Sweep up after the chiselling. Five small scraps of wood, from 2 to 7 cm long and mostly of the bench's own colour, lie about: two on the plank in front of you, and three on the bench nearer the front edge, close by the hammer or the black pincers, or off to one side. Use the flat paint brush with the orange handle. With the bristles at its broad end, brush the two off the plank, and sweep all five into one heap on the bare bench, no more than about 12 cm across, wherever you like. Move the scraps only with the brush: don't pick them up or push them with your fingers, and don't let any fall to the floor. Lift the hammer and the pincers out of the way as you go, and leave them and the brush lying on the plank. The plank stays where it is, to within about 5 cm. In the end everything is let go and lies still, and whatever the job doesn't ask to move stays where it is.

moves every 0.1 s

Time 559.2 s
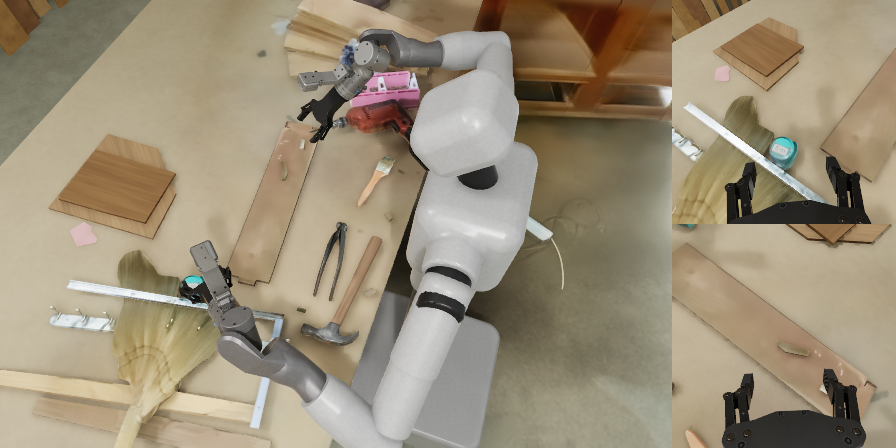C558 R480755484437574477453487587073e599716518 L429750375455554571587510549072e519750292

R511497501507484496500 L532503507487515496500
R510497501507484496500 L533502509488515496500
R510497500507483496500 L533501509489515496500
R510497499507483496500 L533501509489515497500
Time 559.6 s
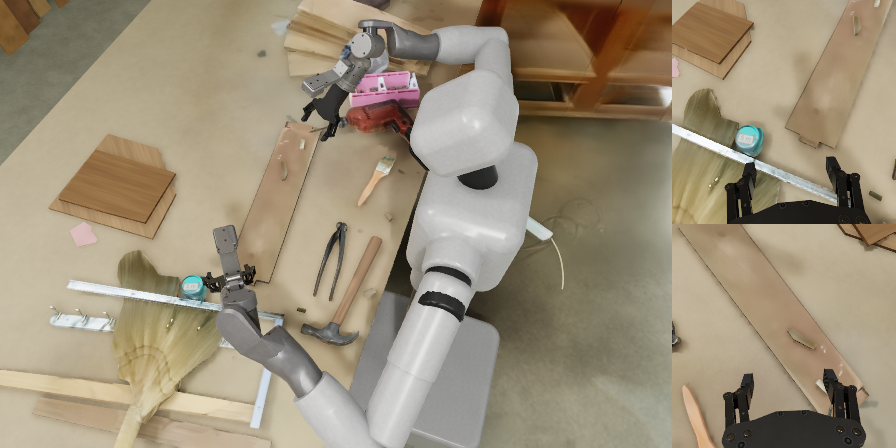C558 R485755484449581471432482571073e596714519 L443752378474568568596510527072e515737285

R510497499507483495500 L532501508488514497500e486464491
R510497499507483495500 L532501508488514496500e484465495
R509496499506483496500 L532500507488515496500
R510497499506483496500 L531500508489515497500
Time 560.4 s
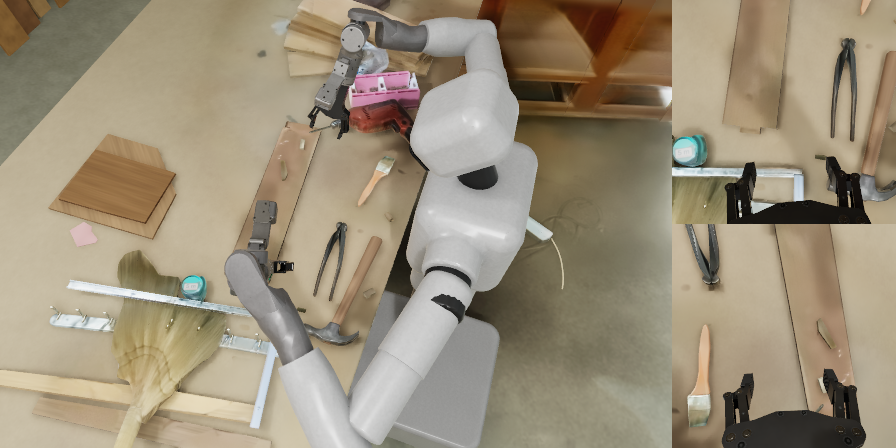C558 R493754483472591468408483534073e588709520 L464753383501585552600503493072e504720286

R507496503505489497500 L514499505495507499500
R508497501505488497500 L512499505496506499500
R506496503506490498500 L510499503497505499500
R505496501505490498500 L506499502498503499500
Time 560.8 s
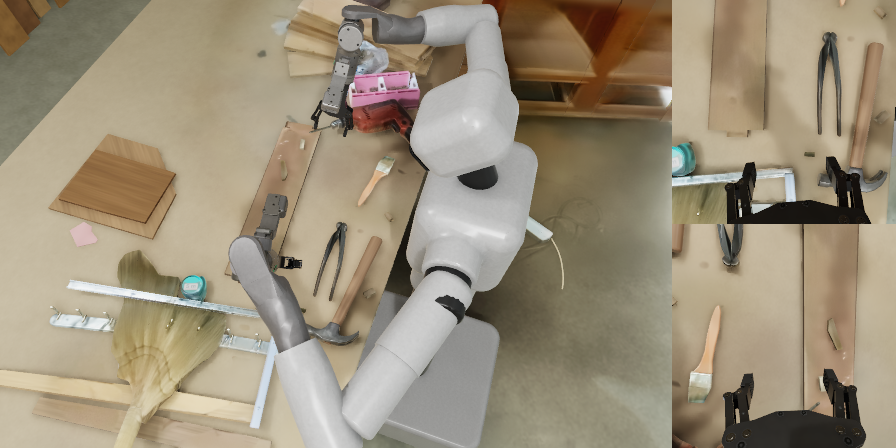C558 R496754483479593470403485520073e587700520 L469753385506588548599501486072e501718288

R506497501505490497500 L503500501
R506497502505490497500 L502500501
R504497502504492498500 L502500500499501500500e500489498
R504498502503493498500 L502500500e501487497
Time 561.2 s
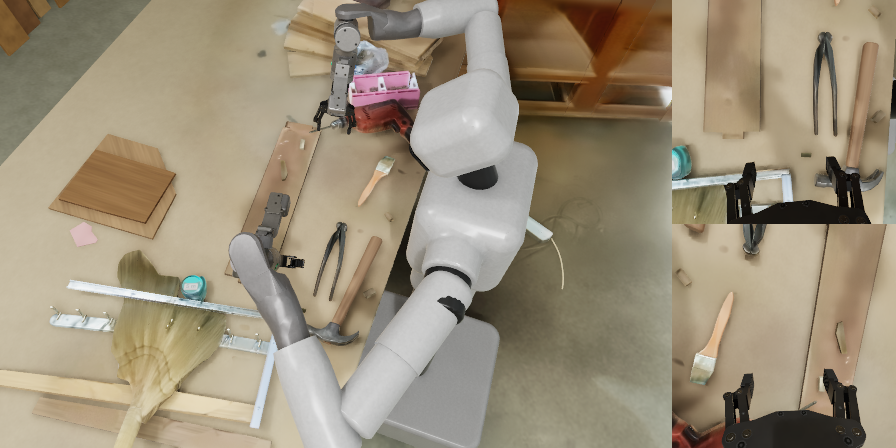C558 R499754483488596473401488504073e584691519 L470753385508588547599500484072e500715288

R505499501503492498500
R503499501503495499500
hold
hold
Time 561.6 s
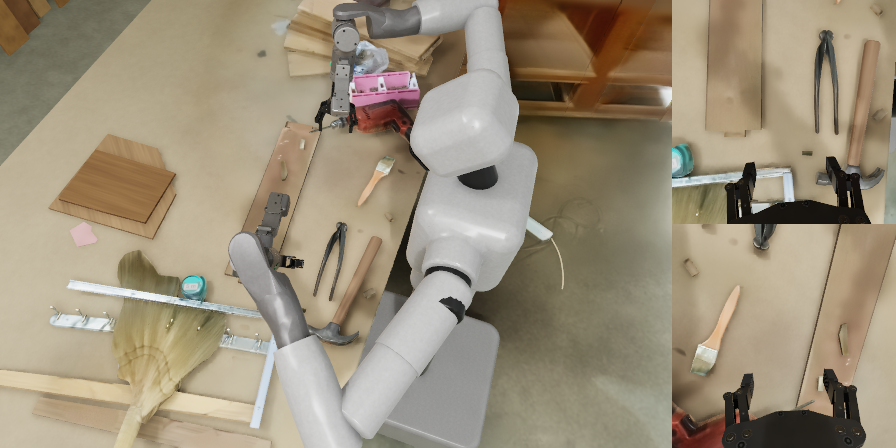C558 R499753483490596475401489498073e583687518 L470753385507588546599500484072e500714287

hold
hold
hold
R502502499501496500463 L502502502
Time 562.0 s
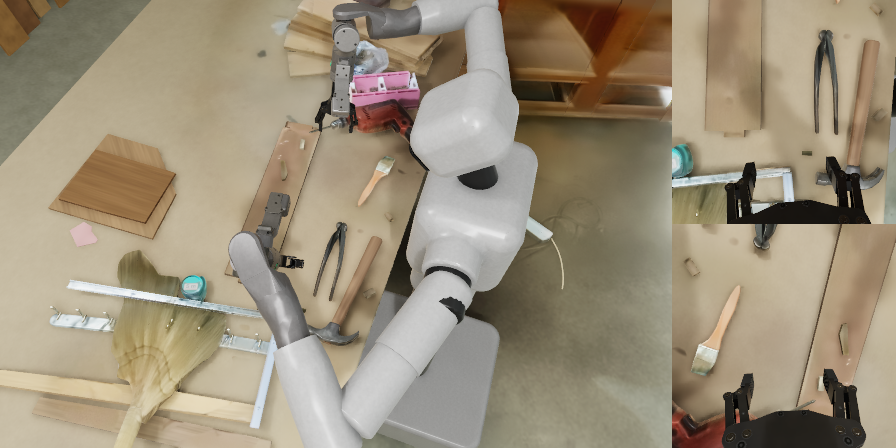C558 R500753483491597476401489497067e583687518 L470753385507588546599500484072e500713287

R503503499501492500463 L504505504
R504506498502486501474 L509510508500501499500
R505508498503483501493 L512514511e499497500
R506509497503481500500e495489497 L515517513501502500500e499497500
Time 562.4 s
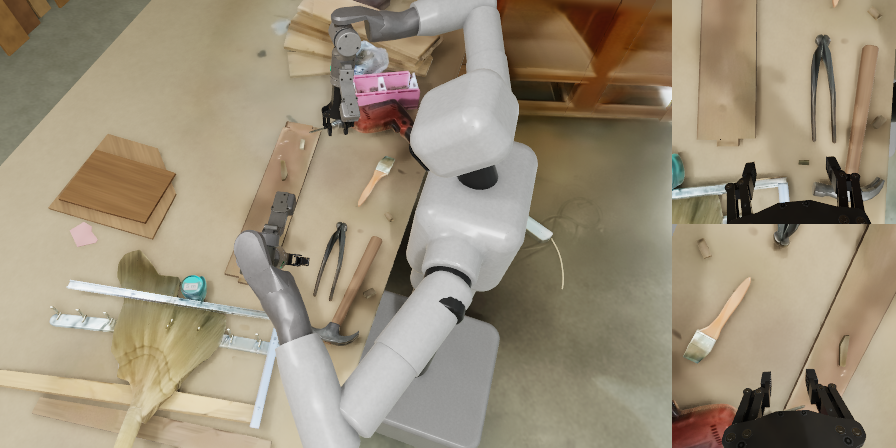C558 R501756482494597477404489476036e582686518 L473757389508588547599500483072e500714288

R507510497503481500500e494487496 L515518512
R506508499504481501500 L517519513
R506508498504481501500 L518519514500502499500
R505509497503481501500 L517518513
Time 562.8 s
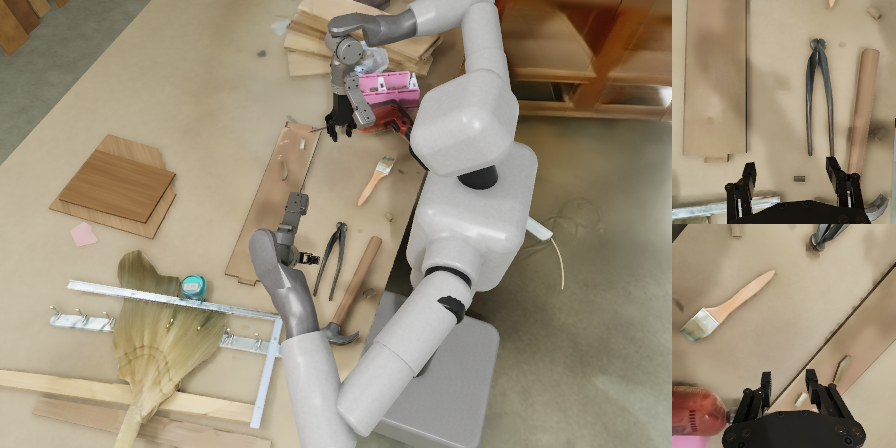C558 R504759481499598482414490449036e579683517 L479764394508588547598501482072e499716289

R506510496503481501500 L516517513500502499500
R506510496503481501500e495493497 L516517513
R506510496503481501500e495492497 L515516512501502499500e495503506
R506508498503481501500 L515516511e496502505
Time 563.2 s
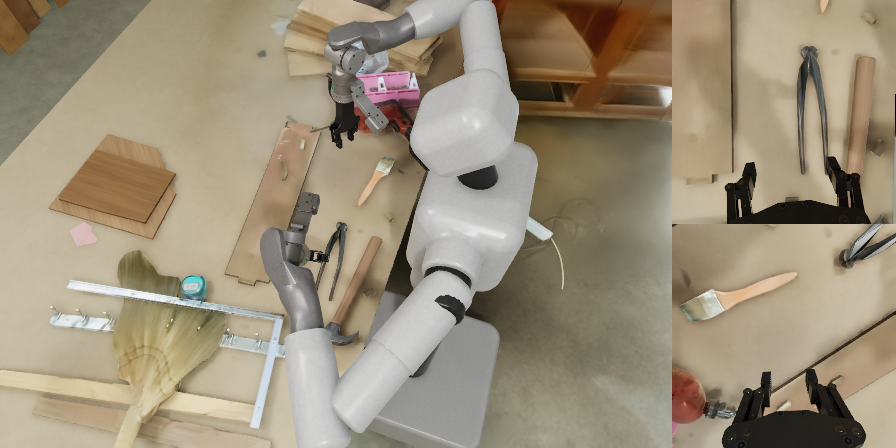C558 R506763481502599487432492427036e577681516 L484771399509587548598501480072e497719292

R507508496503480501500 L513515511
R507509496503480500500 L514515511
R506510495503481500500 L514515510500502499500
R505509496503481501500 L513514510
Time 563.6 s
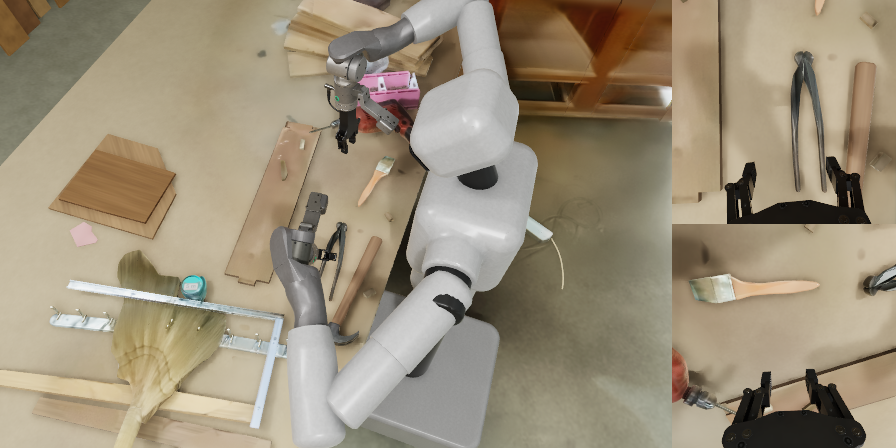C558 R509767480504600494455496411036e576681516 L488776403510587548598501479072e495722295

R507509495502480501500 L512513510
R507509495502480500500 L513512509e495501506
R507509495502481500500e496499499 L513512509500501499500e495499506
R505508495502481499500 L509511508
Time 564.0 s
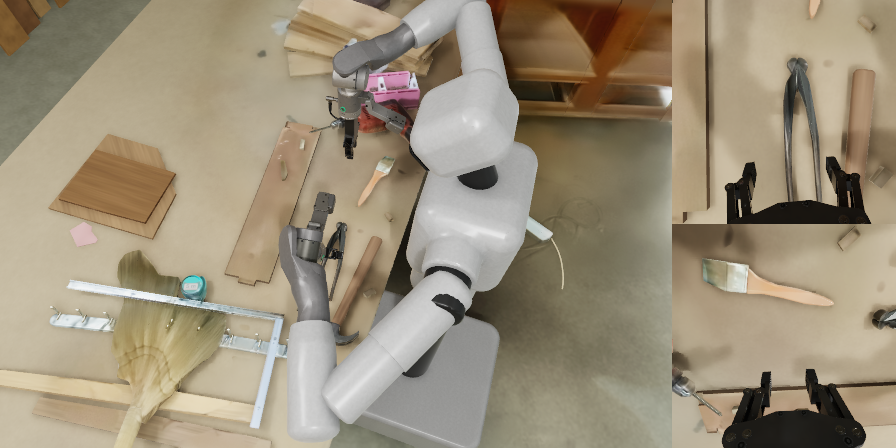C558 R511770479504600499482500402036e574681516 L492781407510587548598501478072e493724297

R506507495503481497500 L510511508501502499500
R505507494502481495500 L510510507
R505507493502481495500 L508510507
R503507495502482495500 L507509506
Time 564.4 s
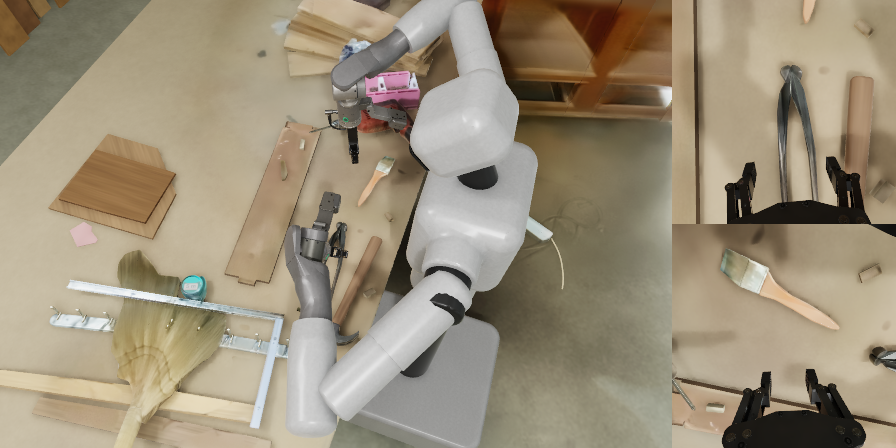C558 R513773477509599505510504401036e568681514 L496785410511587549597500477072e492726300

R504507494502481495500 L507508504e495496505
R503507495502481495500 L505506503e494492504
R504507494502481495500 L502504503
R504507494502482494500e477466477 L502503503
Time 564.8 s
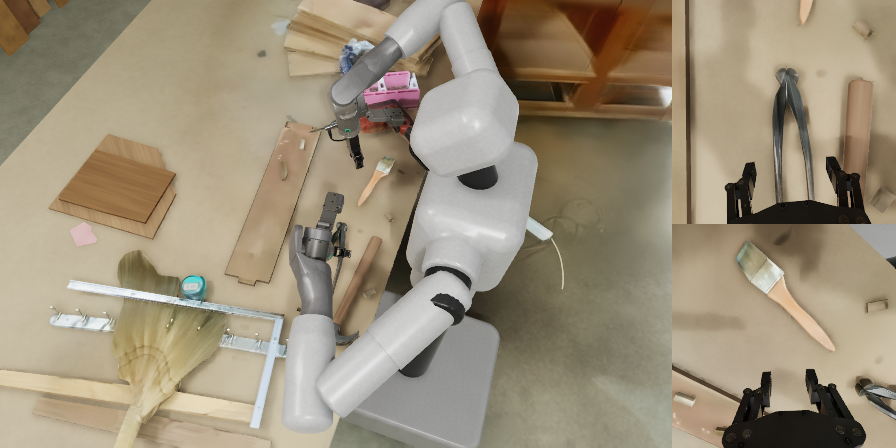C558 R514776475514598511537505407036e561679511 L497787411511587549597500477072e491725301

R505505497503482494500 L503503502
R504504500504481495500 L502504501
R506505498503481495500 L502503501e496492502
R507505496503481494500 L502502501e495490502
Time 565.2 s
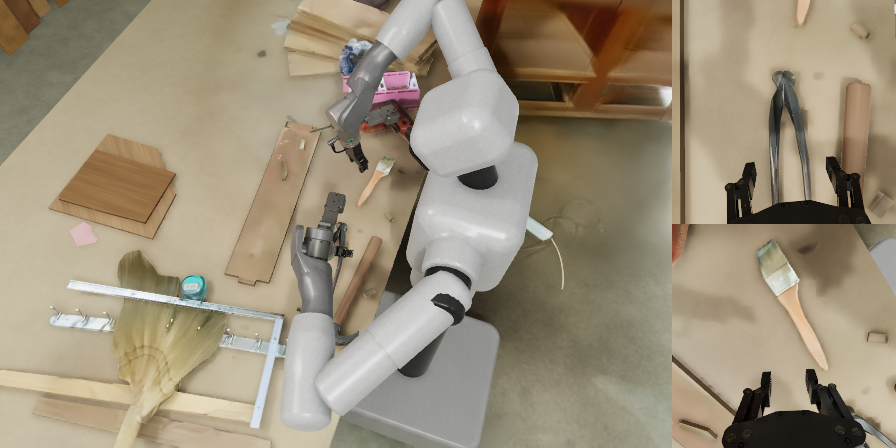C558 R516778474516597520561506421036e553668502 L498788412512586549597499477072e490725302

R506506496503482494500 L499501501
R505506496503482494500
R506506496502483494500
R506504497501489496500
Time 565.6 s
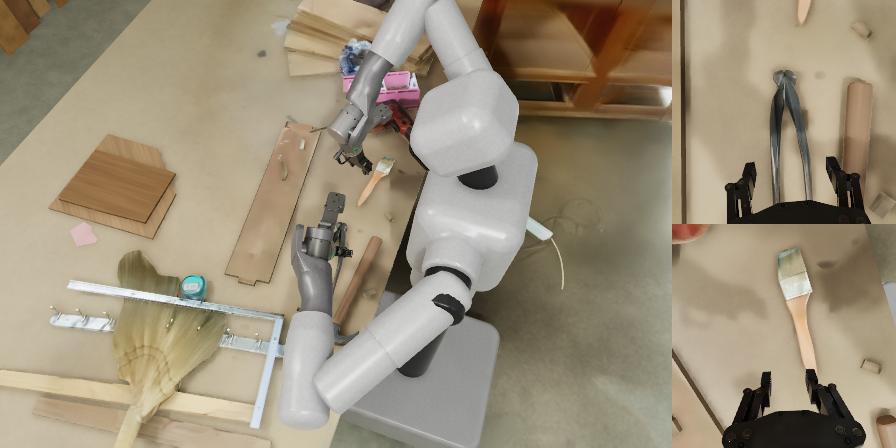C558 R517780473517595527578504437036e547666497 L498788412512587549597500477072e490724302

R505504496501490496500e491492486 Le497490501
R504505496502486496500e488489480 Le496489501
R504503498502488497500
R504503498501491497500
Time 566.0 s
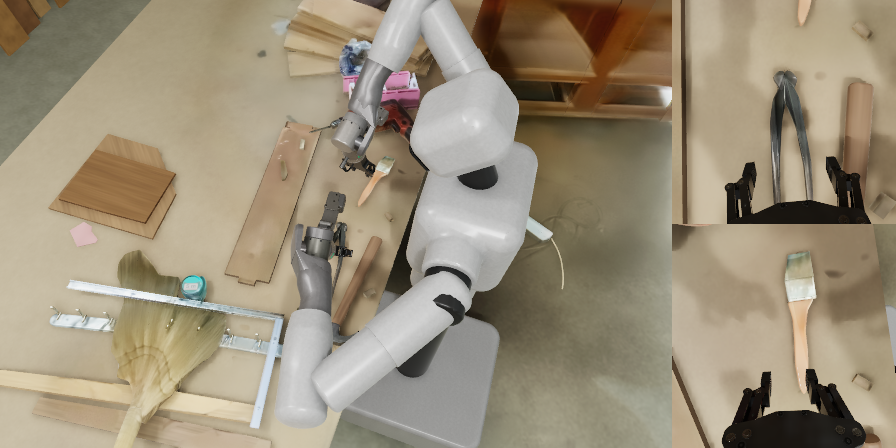C558 R518782472516593532587502451036e544664491 L498788412512587549597500477072e489721302

R503503498501491497500
R503502498501495498500e494494489
R503501499e497495493 Le498492500
Le498493500
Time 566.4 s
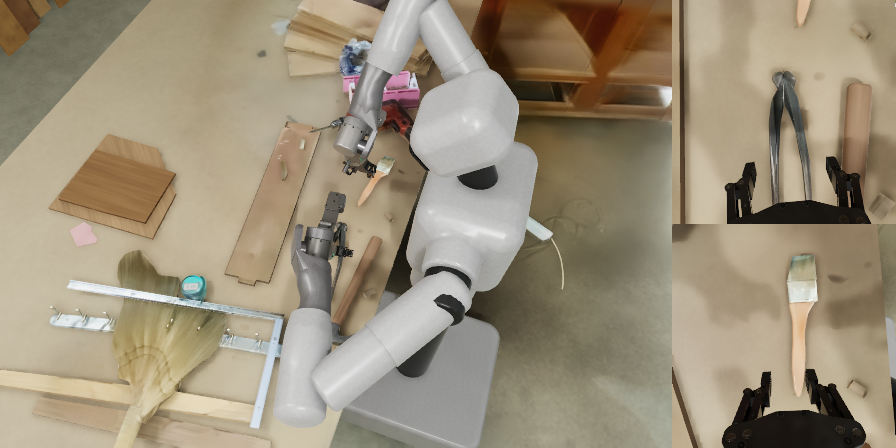C558 R519783471516593534591500458036e542662488 L499788412512587549597500477072e489720302

hold
hold
hold
R504507501 L502508504
R508514503 L503516509
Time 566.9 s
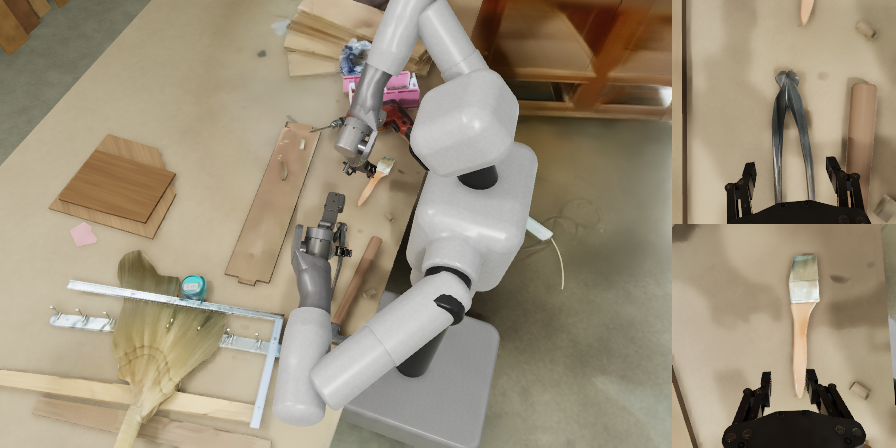C558 R519784472515593534591501458036e541663488 L498790413511587549597500477072e488721304

R515523505 L506523512
R516526506 L506524512
R516525505 L506522511
R510514502 L504512506
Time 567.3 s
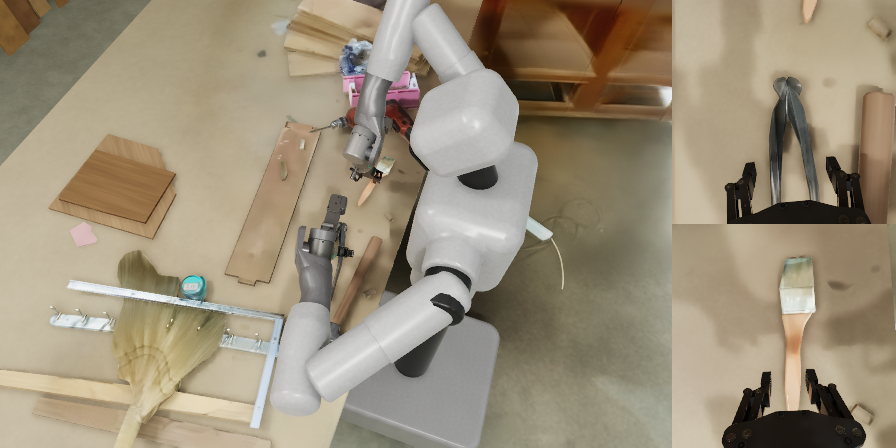C558 R524793474515593534591501458036e539669491 L499798418511587549597500477072e486725308

R507512502 L503507503e496496506
R504513504 L501505504e495494506
R505513505 L501505503
R503511504 L501504503
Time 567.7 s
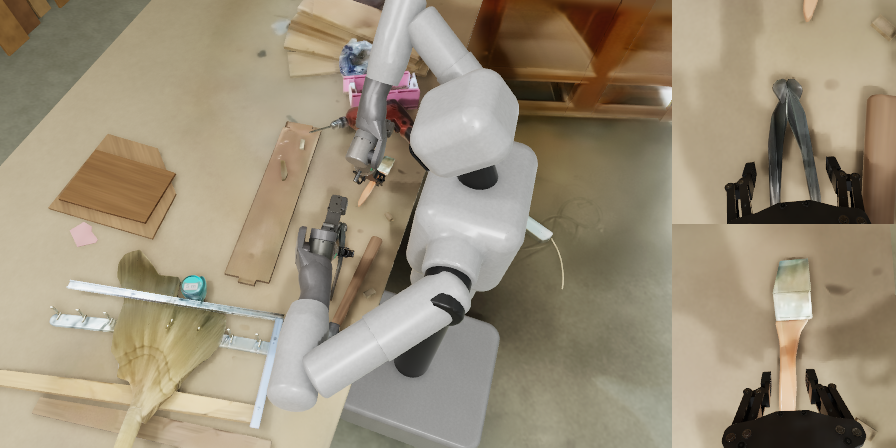C558 R526797475516593534591500458036e538672493 L500800419511587549597500477072e485725310

R502509503e501512509 L502504502
R501506502e502511509 L502503502
R500506501 L501502501
R500506502
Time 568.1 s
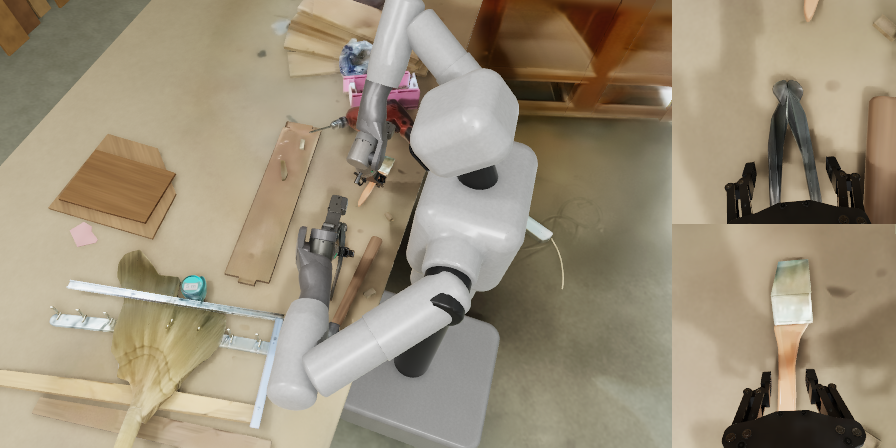C558 R527800476516593534591500458036e538676495 L500801419511587549597500477072e485725311

R500507503
R500506503 L502501501e497493503
R500504502e502506506 L502501501e497493503
R500502502e503505505
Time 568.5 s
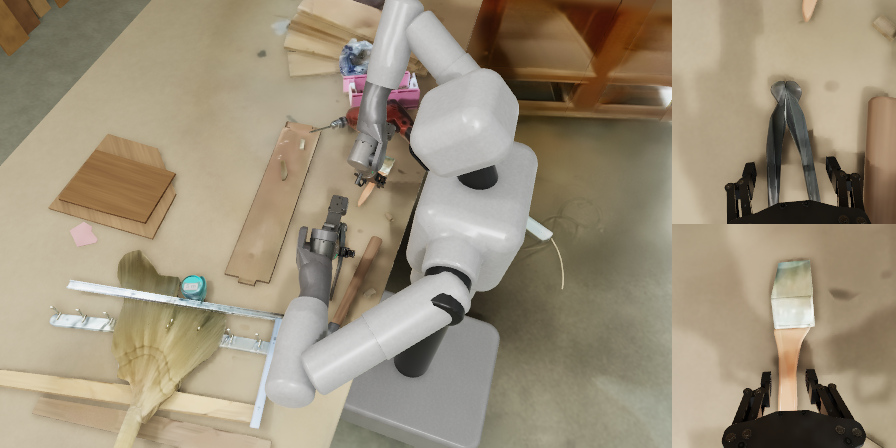C558 R527802477516593534591500458036e538677496 L500801420512587549597500477072e484724312

R499501500
hold
hold
hold
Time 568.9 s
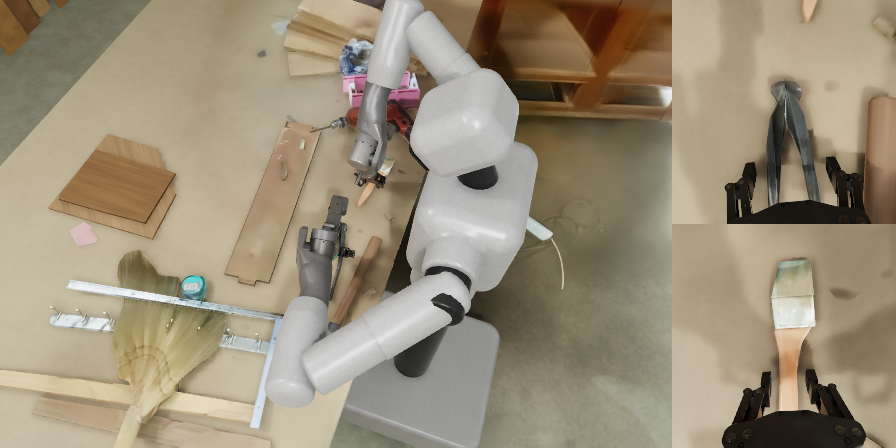C558 R527802477516593534591500458036e538678496 L500801420512587548597500477072e484724312

hold
hold
hold
R500500500500500500464 L500500500500500500460
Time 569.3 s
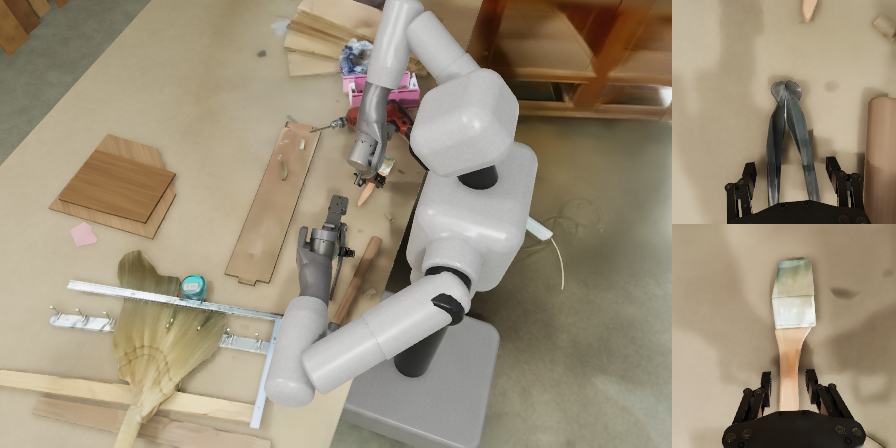C558 R527802477516593534591500458030e538678496 L500801420512587549597500477067e484723312

R500501500500500500464 L500501500500500500460
R500501500500500500476 L500501500500500500460
R500501500500500500482 L500501500500500500460
R500501500500500500482 L500501499500500500460
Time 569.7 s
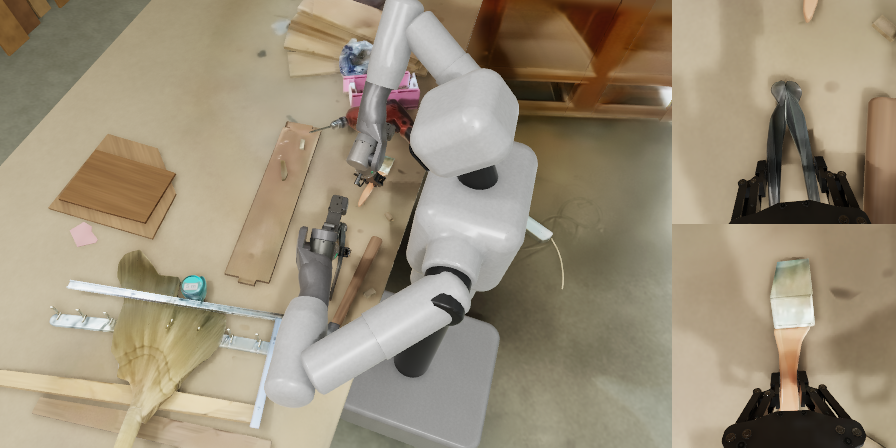C558 R527802477516593534591500458018e538678496 L500801420512587549597500477049e484723312

R500501500500500500482 L500501499500500500460
R500489500 L500495499
R500478500 L500489499
R499472501 L500476500
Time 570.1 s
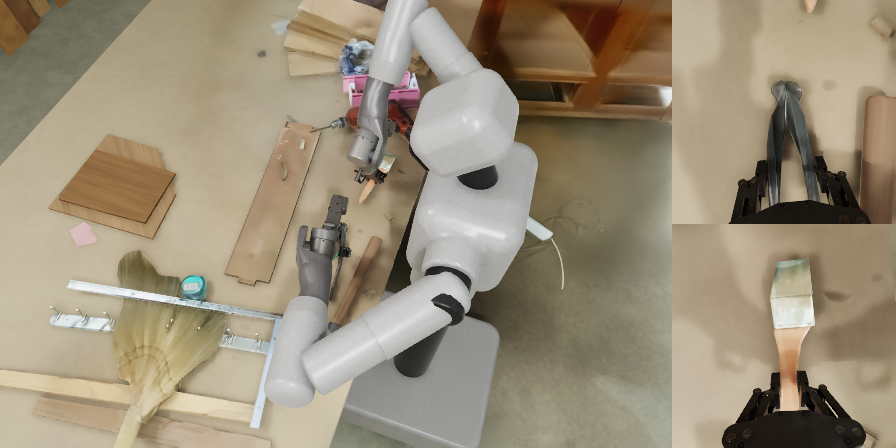C558 R527797477517593534590499457018e540674496 L501799419512587548597499477049e484722311

R498473500 L499467502
R499483500 L498474503
R499492500 L498484503
R500497500 L500490501e497487501
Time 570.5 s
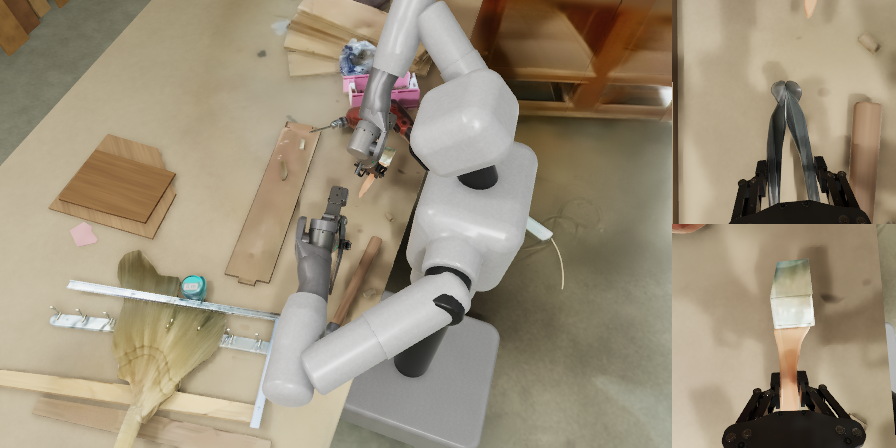C558 R527791477516593534591500458018e544670496 L500791419512587548597499477049e484719311

L500490501e497486501
L498493501
L500496501
L501497501
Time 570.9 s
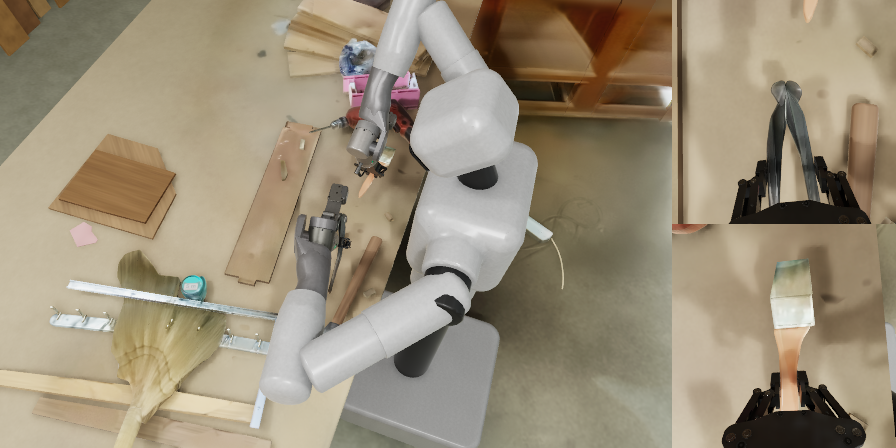C558 R527791477516593534591500458018e544669496 L500790419512587548597500477049e483716311

L501498501
L500498501
L500498501
L500498501
L500498501
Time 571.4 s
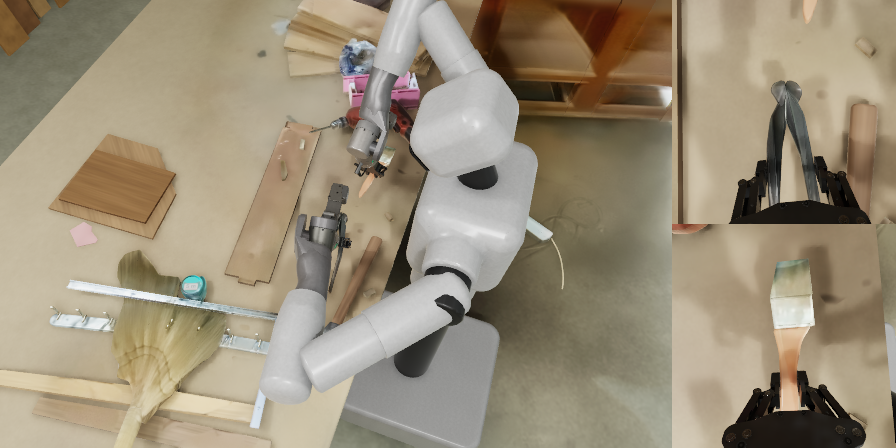C558 R527791477516593534591500458018e544669496 L500789419512587548597500477049e483716311

hold
hold
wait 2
R497498503499503503490 L493500504
R494495506499506505490 L486500509
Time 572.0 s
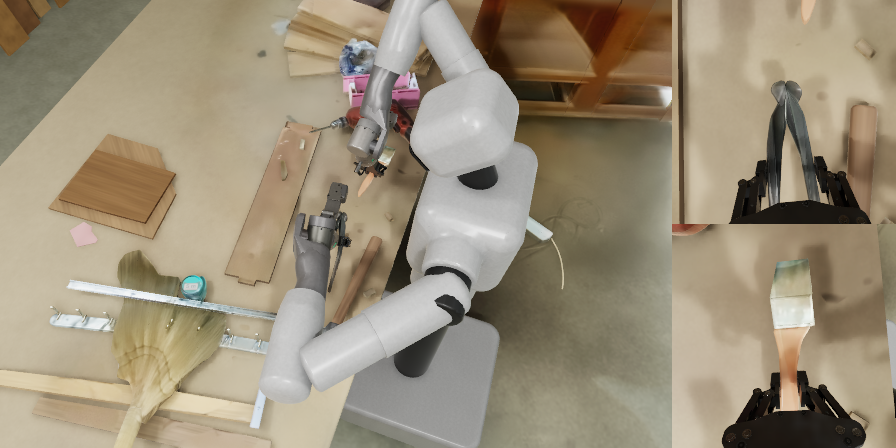C558 R526790477515593533589502455018e546669498 L499789420512587549597499477049e483716312

R490492509499509508490 L475500516
R487490511499511510490 L471500520
R490492509499509508490 L474500516
R490492509498510508490 L474500516
